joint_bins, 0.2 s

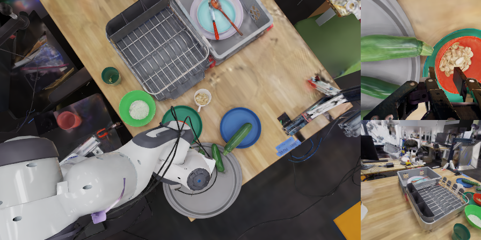R joints -2 14 -11 -144 34 149 -45, 424 -79 99, -2 25 -97, 2 97 25, 31. Camera 438 -36 1140, 3 6 -100, 90 -43 0

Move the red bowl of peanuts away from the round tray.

128 128 127 128 128 128 128 86
